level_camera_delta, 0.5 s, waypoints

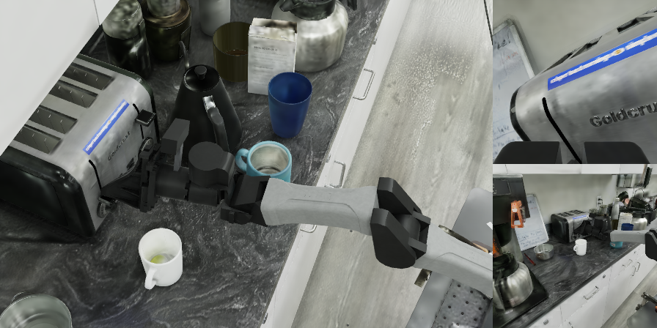R -230 975 666, -98 -4 19, 15 47 87, 0. Camera 1072, 1 80 60, 100 -1 0

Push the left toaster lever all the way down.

R504485499502500499500
